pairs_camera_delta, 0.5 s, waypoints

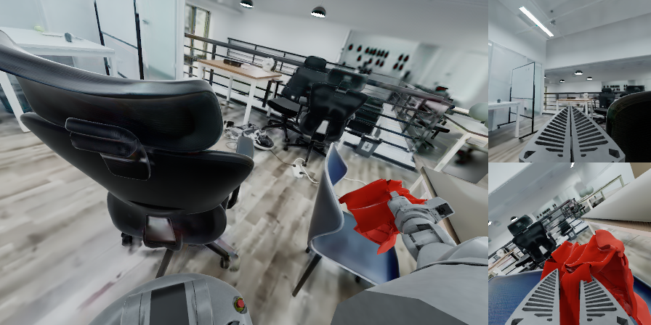R 582 139 750, 45 -15 88, 51 85 -12, 36. L -585 -98 423, 16 -68 71, 97 23 0, 0. Base. Head -22 35. Camera 1174, 19 -83 -53

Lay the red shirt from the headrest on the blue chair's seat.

R: position x=-2 y=+22 z=+17 rotation rx=+0.4 ry=-1.3 rz=+6.1 grip=-36 | L: position x=+3 y=+2 z=+3 | base forward=+0 left=+0 turn_left=+0.0
